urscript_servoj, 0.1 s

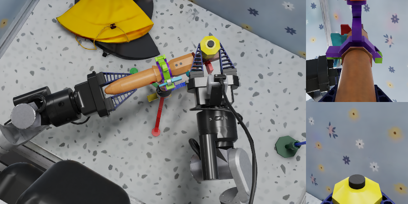R joints -30 -48 22 -125 -16 32 -54, 524 -72 409, 84 55 2, 55 -84 3, 45. L joints 13 30 -15 -128 112 18 -2, 373 65 306, 74 -67 6, 67 74 1, 40. Camera 191 -101 1317, 16 9 -98, 48 -87 0
servoj([-0.5302, -0.8294, 0.3889, -2.1861, -0.2780, 0.5499, -0.9429]) # right
rq_move(143) # right
servoj([0.2189, 0.5228, -0.2538, -2.2266, 1.9474, 0.3065, -0.0297]) # left
rq_move(157) # left

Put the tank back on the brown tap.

servoj([-0.5177, -0.8207, 0.3938, -2.1768, -0.2665, 0.5341, -0.9478]) # right
rq_move(255) # right
rq_move(255) # left
